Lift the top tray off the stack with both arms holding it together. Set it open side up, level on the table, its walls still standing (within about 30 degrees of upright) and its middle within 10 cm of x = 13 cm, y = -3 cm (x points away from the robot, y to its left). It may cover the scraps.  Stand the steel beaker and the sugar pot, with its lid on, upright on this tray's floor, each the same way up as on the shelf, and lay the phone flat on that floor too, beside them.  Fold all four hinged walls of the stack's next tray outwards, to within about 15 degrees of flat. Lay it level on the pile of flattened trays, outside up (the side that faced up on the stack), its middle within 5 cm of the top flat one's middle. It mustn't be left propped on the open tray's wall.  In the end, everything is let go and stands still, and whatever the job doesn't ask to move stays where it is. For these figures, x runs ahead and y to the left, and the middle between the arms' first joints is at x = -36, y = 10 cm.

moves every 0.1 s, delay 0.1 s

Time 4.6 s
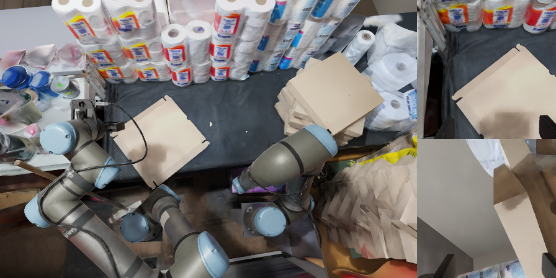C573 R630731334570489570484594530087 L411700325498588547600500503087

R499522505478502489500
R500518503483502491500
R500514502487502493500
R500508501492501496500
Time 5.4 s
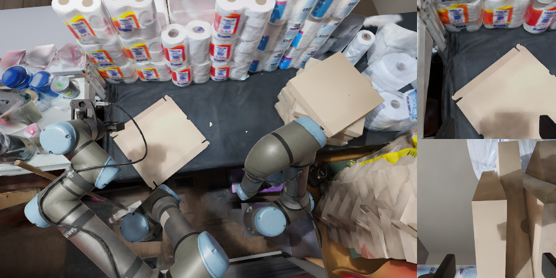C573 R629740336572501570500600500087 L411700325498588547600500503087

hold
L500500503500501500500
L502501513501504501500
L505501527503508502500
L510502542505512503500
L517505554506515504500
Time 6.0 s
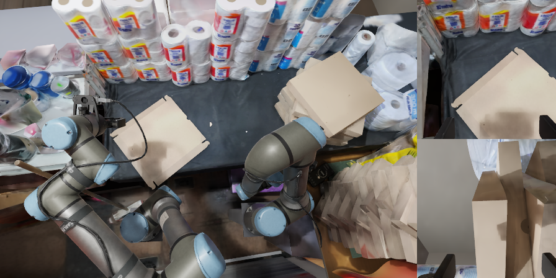C573 R629740336572501570500600500087 L412701332500587549600502496087

L528509565507519504500
L541513571508521504500
L554517574509523504500
L568520574510524504500
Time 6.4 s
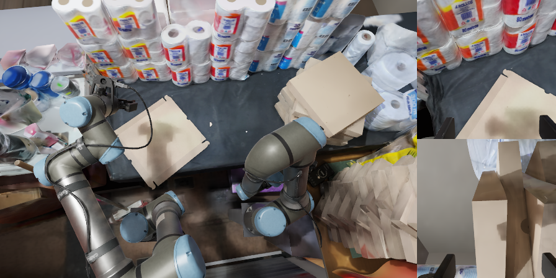C573 R629740336572501570500600500087 L423704355508582556596509473087

L581525569510525503500
L592528561510525502500
L599529550510524502500
L601529539510522501500
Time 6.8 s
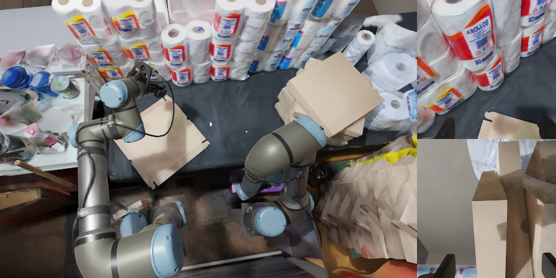C573 R629740336572501570500600500087 L453713380524575562583518447087

L598529527509520500500
L590528516508518500500
L577524508506515500500
L559518502505512500500
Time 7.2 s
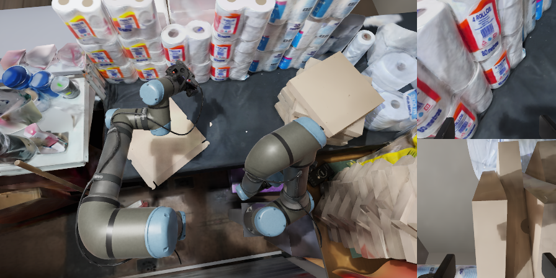C573 R629740336572501570500600500087 L488724389539568562567525430087

L537512500503507499500
L517505500502503500500
L504502500
hold
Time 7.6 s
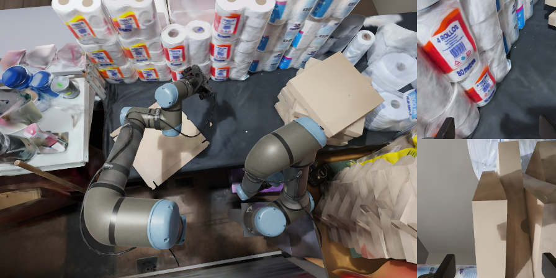C573 R629740336572501570500600500087 L500727390544566561561528426087

hold
hold
L506498504501502500500
L520493515506507500500
L542486530513515500500
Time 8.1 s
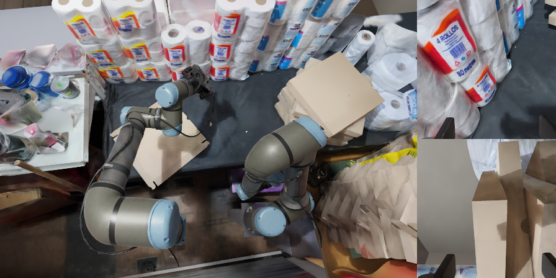C573 R629740336572501570500600500087 L501727391545565561560529425087

L564481541521522500500
L583481545527528500500
L597485540532532500500
L607493530537535501500
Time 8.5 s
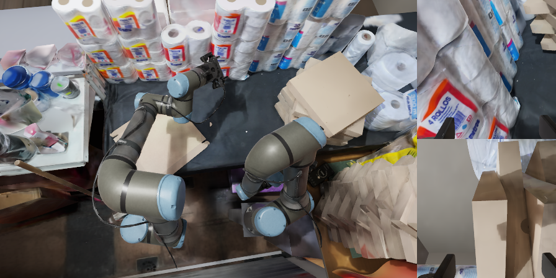C573 R629740336572501570500600500087 L525720405563548561538550422087

L612504514540535501500
L611516497542535500500
L603527479542533499500
L591537465540530499500
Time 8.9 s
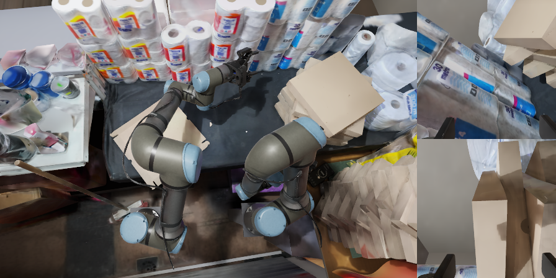C573 R629740336572501570500600500087 L565722409587520545507585448087

L577543456537525498500
L561543455532521498500
L544538461525516498500
L526526473515510499500
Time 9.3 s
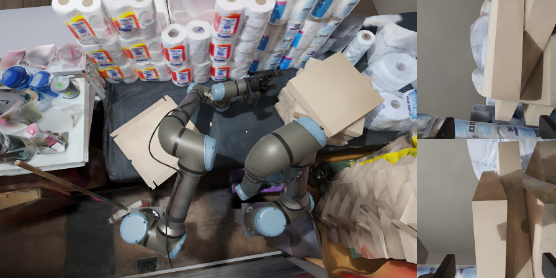C573 R629740336572501570500600500087 L592736394598502520499600491087

L511513487506504499500
L503504497
L500501500
hold
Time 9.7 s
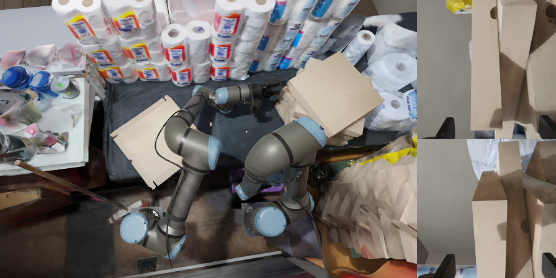C573 R629740336572501570500600500087 L597741389599500514500600500087

hold
hold
hold
R502498502500500500471 L505498500500500500471
R505497504500500500471 L509495500500500500471
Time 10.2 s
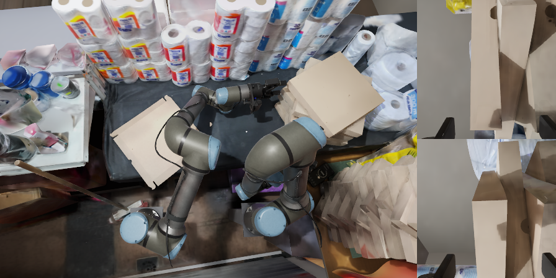C573 R629740336572501570500600499087 L597741389599500514500600500087

R507496505501500500473 L513493500500500500472
R507497505501500500490 L512493500500500500487
R508498508 L514496501
R510499510 L515498502
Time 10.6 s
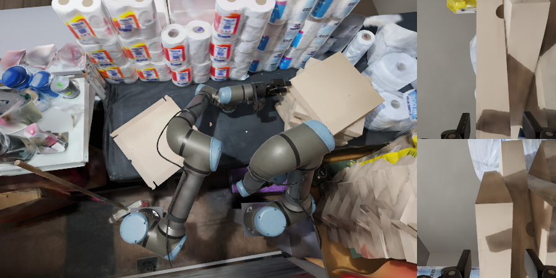C573 R632739338572500570500600500058 L601738389599500514500600500058

R511500512 L517500502
R512500511 L516500502
R509500509 L513500502
R507500507 L509500502
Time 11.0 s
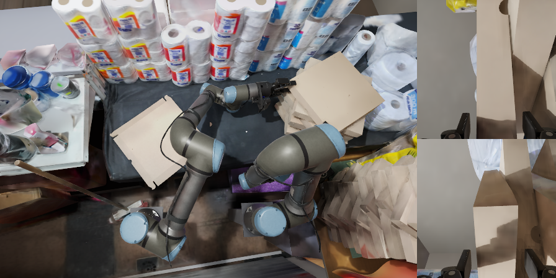C573 R636739342572500570500600500058 L607738390599500514500600500059

R505500506 L508500501
R503500504 L505500500
L503500500
R499499500500500500460 L500500500500500500460
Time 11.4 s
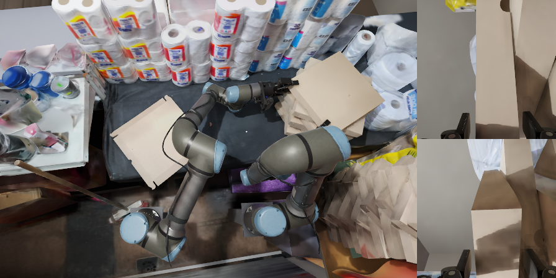C573 R638739343572500570500600500058 L609738390599500514500600500059

R500499500500500500460 L500500501500500500460
R500499500500500500460 L500500501500500500460
R500500500499500500460 L500500500500500500460
R500500500499500500461 L500500500500500500460
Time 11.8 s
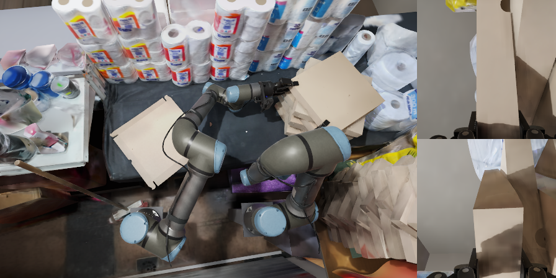C573 R638739343572500570500600500040 L609738390599500514500600500040

R500500500500500500461 L500500500500500500460
R500497500 L500497500500500500460
R500495500 L500495500
R500489500 L500489500
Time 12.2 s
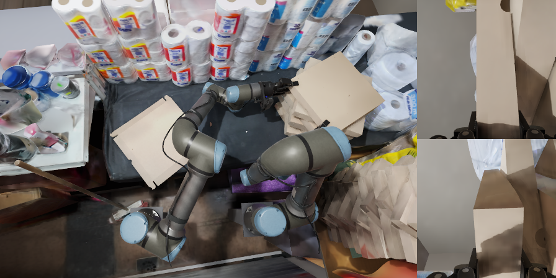C573 R638739343572500570500600500040 L609738390599500514500600500039

R500486500 L500484500
R500483500 L500481500
R500483500 L500481500
R500483500 L500480500
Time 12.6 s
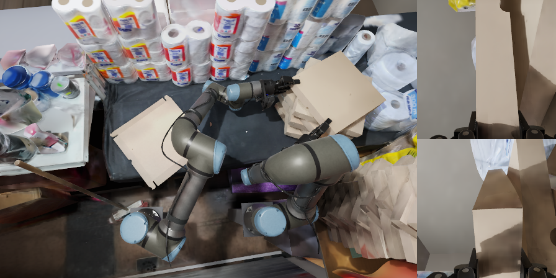C573 R638734343572500570500600500039 L609733391599500514500600499039

R500483500 L500480500
R500485500 L500482500
R500484500 L500482500
R500484500 L500481500
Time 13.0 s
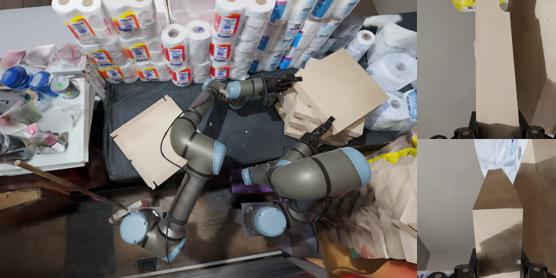C573 R638728343572500570500600500039 L609728391599500514500600499039

R500483500 L500480500
R500483500 L499480500
R500483500 L499480499
R500482500 L499479499
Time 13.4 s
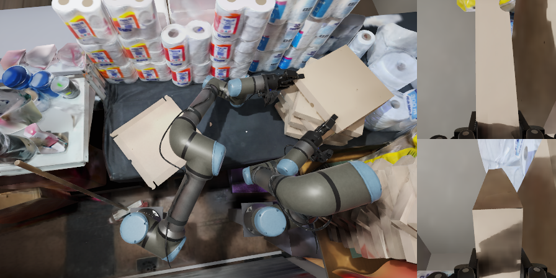C573 R638722343572500570500600500039 L609722391599500514500600499039

R500485500 L500482500
R500491500 L500488500
R500496500 L500493500
L499496500
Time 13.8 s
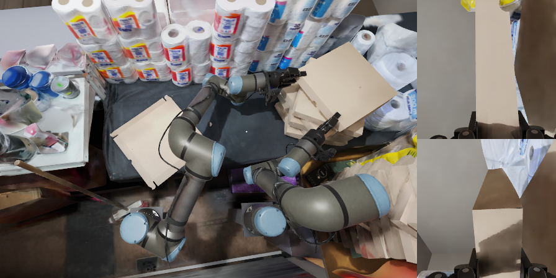C573 R638718343572500570500600500039 L610718391599500514500600499039

L499496500
L499497500
L499497500
L500498500
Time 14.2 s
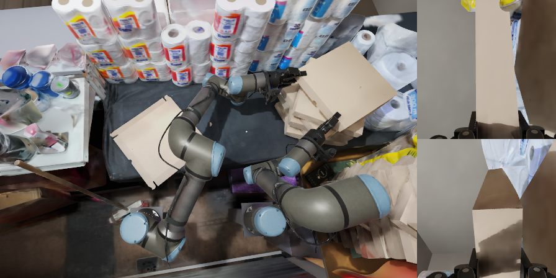C573 R638718343572500570500600500039 L609717390599500514500600500039

hold
hold
hold
R500500500499500500529
R500500500499500500529
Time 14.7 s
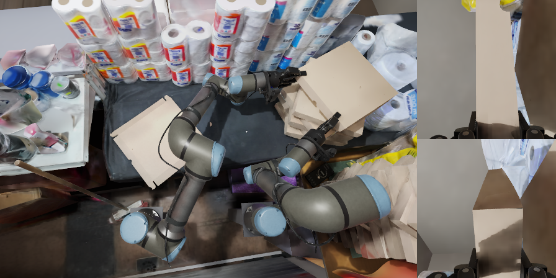C573 R638717343572500570500600500039 L609717390599500514500600500039

R500500500500500500529
R500500499501500500520
R497500496500500500508
R494500494
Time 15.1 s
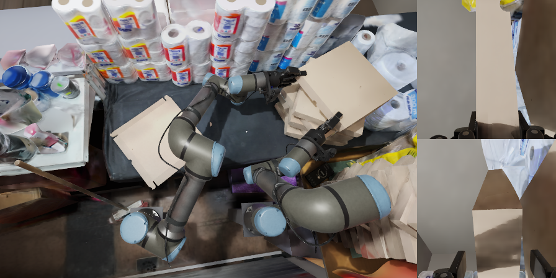C573 R637717343572500570500600500068 L609717391599500514500600500039

R493500493
R494500494
R494500494
R495500495
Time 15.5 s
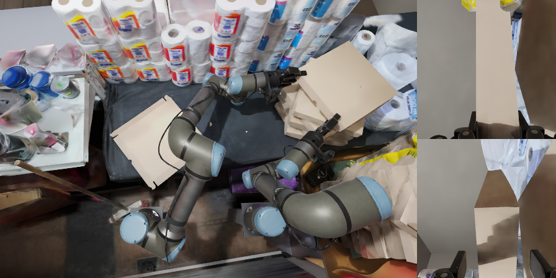C573 R635718341572501570500600499068 L609717391599500514500600500039

R495499495
R496499495
R496500496
R497500496
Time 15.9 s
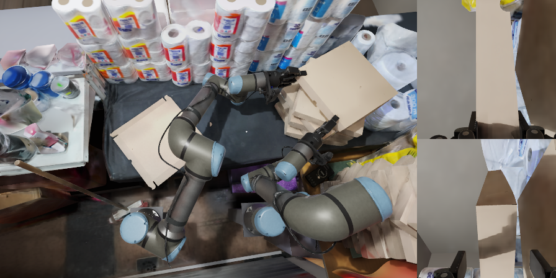C573 R633717339572501570500600500068 L609717391599500514500600500039

R497500497
R497499497
R497500498
R498500497
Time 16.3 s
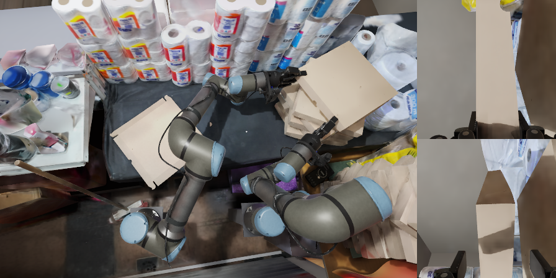C573 R632717338572501570500600500068 L609717391599500514500600500039

R498500497
R499499497
R498499498
R498500498
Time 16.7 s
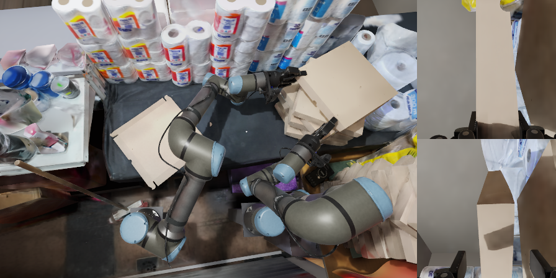C573 R632717337572500570500600500068 L609717391599500514500600500039

R498500498
R498500498
R498500498
R498500498
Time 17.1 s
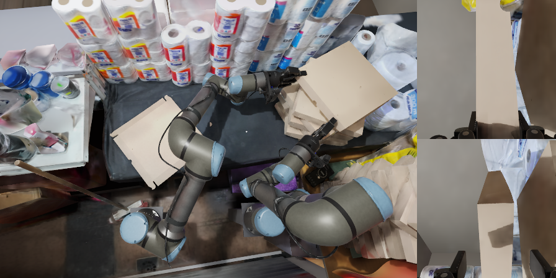C573 R631717337572501570500600500068 L609717391599500514500600500039

R499500497
R499500498
hold
hold
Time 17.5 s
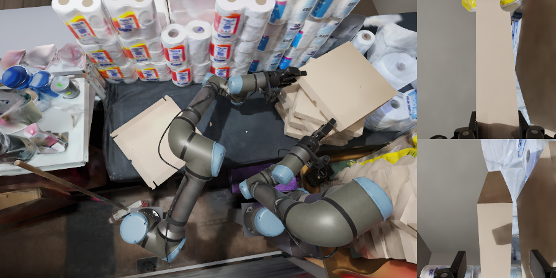C573 R630718336572501570500600500068 L609717391599500514500600500039

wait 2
R499498500501500500500
R498494500504499502500
R497488499509497504500
R495481499514495506500
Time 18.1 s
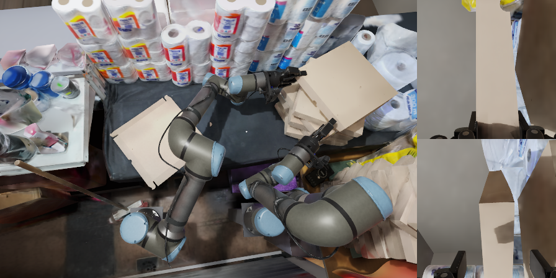C573 R630716336571499570498600503068 L609717391599500514500600500039

R494475498518494508500
R494469496522494510500
R494465492526493512500
R495461487529492512500
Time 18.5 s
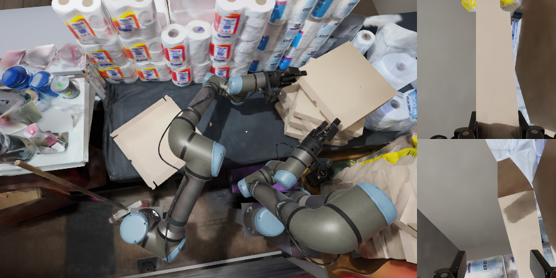C573 R628707335567489574487596526068 L609717391599500514500600500039

R496458482532492513500
R499457477534492514500
R502458472537492515500
R505461465538493515500
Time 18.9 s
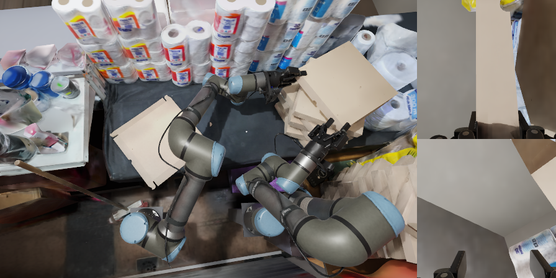C573 R627692327563470572468574559068 L609717391599500514500600500039

R508465460540494515500
R511471456540496516500
R514478453541497516500
R516486451540498517500
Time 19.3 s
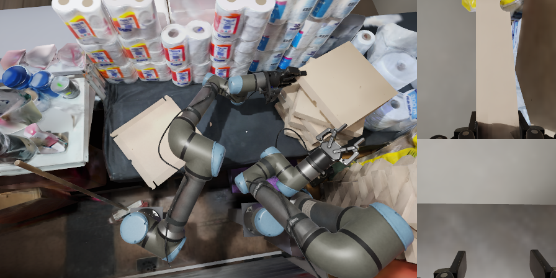C573 R630680313566449555452529583068 L609717391599500514500600500039

R516494452539499516500
R516502454537500517500
R515510457535502517500
R514516461533502517500
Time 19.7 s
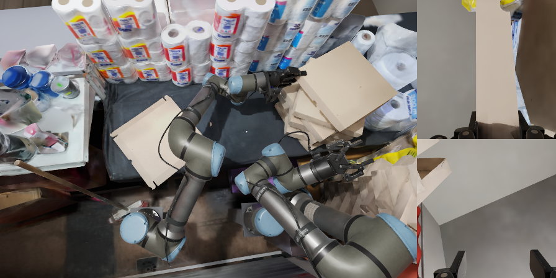C573 R636678295577444529451476584068 L609717391599500514500600500039

R511520466530503516500
R509522472527503516500
R506522478523503515500
R504521483520503513500
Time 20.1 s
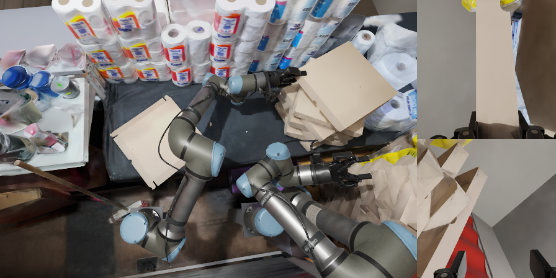C573 R640686283589455506463437569068 L609717391599500514500600500039

R502518487516502510500
R501514491511502508500
R501508495507501505500
R500503498503501502500
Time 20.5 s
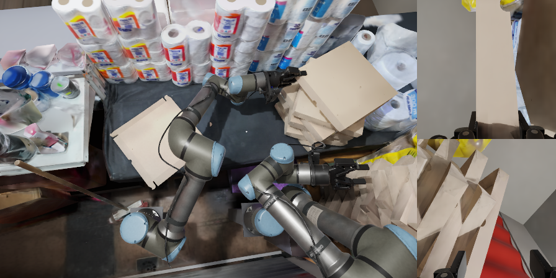C573 R641692278594466496474422556068 L609717391599500514500600500039

hold
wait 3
R500501499501500501500
R501506497503501502500
R502512493506503505500
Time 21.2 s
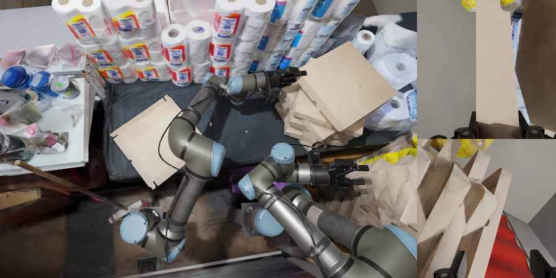C573 R641693278594468495475420554068 L609717391599500514500600500039

R503519489510505507500
R503525486513506510500
R503532484517507511500
R501537484519509513500
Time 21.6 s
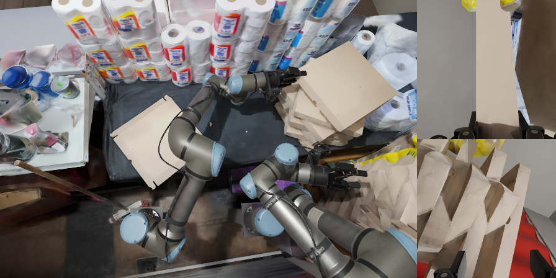C573 R642701274596478485487411544068 L609717391599500514500600500039

R498541486522510514500
R495544489524511516500
R491546493526511517500
R488547498527512518500
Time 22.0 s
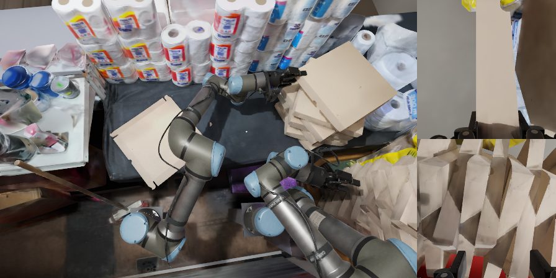C573 R641716269595503470508402517068 L609717391599500514500600500039

R485546505528513518500
R482543512529513518500
R480538519530513518500
R479533526531512518500
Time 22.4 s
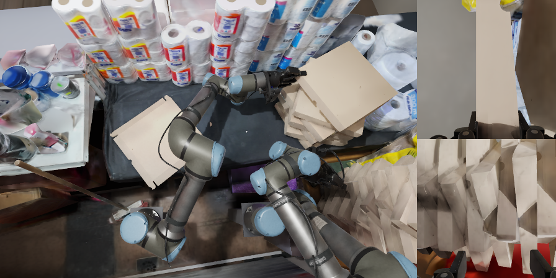C573 R635733271585537463530407479068 L609717391599500514500600500039

R480527532531512517500
R480520536531511516500
R482512539530510515500
R484504541529509515500
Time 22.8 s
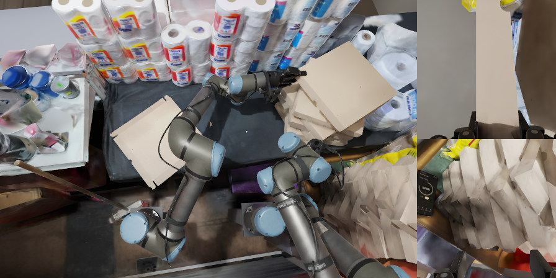C573 R628742283569567472542432440068 L609717391599500514500600500039

R487497542527508513500
R489492541526508512500
R491488538524507510500
R494485533521506509500
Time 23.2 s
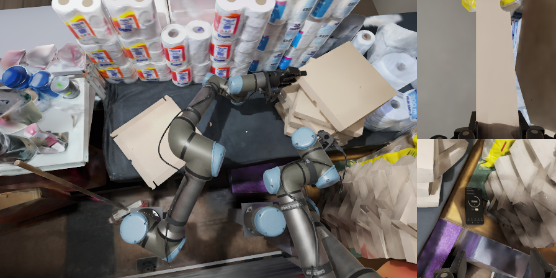C573 R623741299554584492543464417068 L609717391599500514500600500039

R496484528518504507500
R498486522515503505500
R499488516511502504500
R500492510506502502500
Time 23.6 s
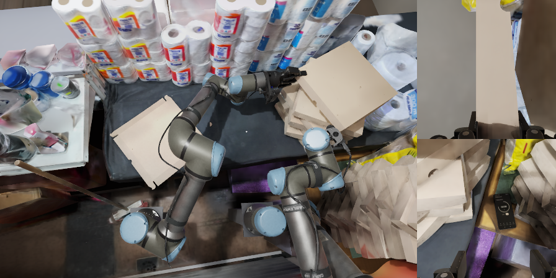C573 R622736309547588509541487410068 L609717391599500514500600500039

R500496504
hold
hold
hold
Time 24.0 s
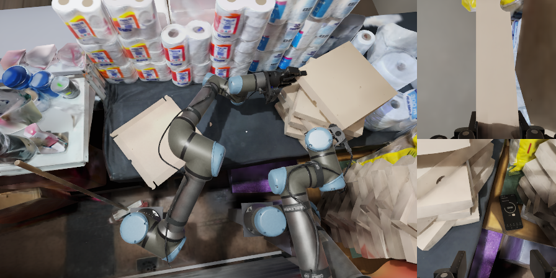C573 R622735310546588511540491409068 L609717391599500514500600500039

hold
R499499502501499501500
R495495508503498502500
R490489518506495505500
R484480527510492506500
R480472535513489508500
R475462542516486508500
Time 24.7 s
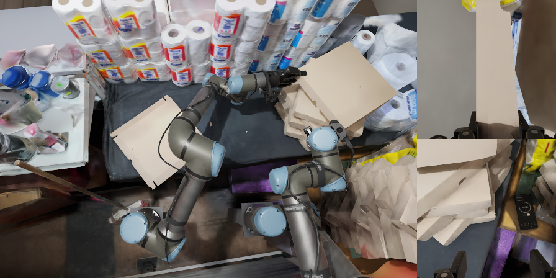C573 R617730317539589522547501412068 L609717391599500514500600500039

R472451546519483509500
R469440549522481508500
R468428548526479506500
R467416546528477503500
